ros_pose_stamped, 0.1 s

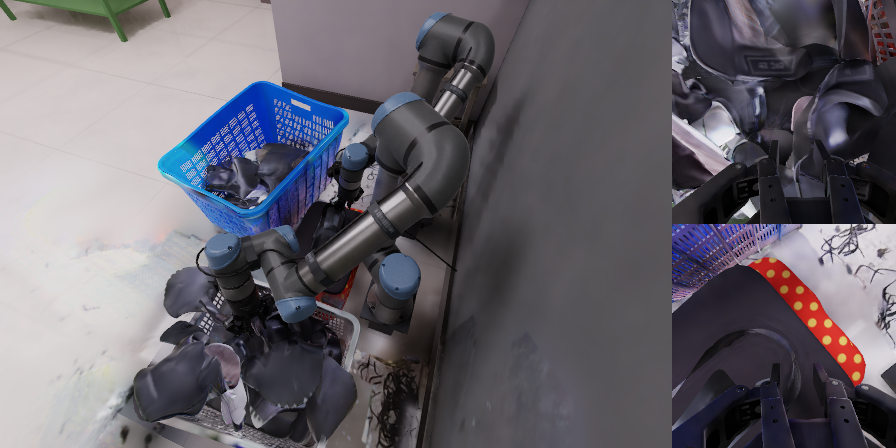R 263 -56 264, 13 -10 -99, -64 -77 0, 34. L 332 488 330, -15 22 -96, -51 -85 -12, 36. Camera 41 641 1158, 20 -55 -81, -94 -35 0
right_pose: {position: {x: 0.2630, y: -0.0560, z: 0.2638}, orientation: {x: 0.936, y: -0.342, z: 0.080, w: 0.026}}
right_gripper: {position: 0.0342}
left_pose: {position: {x: 0.3317, y: 0.4880, z: 0.3305}, orientation: {x: -0.957, y: 0.255, z: 0.104, w: 0.090}}
left_gripper: {position: 0.0361}

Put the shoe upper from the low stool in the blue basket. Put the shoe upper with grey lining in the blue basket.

right_pose: {position: {x: 0.2636, y: -0.0581, z: 0.2563}, orientation: {x: 0.936, y: -0.342, z: 0.081, w: 0.028}}
right_gripper: {position: 0.0313}
left_pose: {position: {x: 0.3306, y: 0.4889, z: 0.3233}, orientation: {x: -0.957, y: 0.255, z: 0.103, w: 0.090}}
left_gripper: {position: 0.0328}
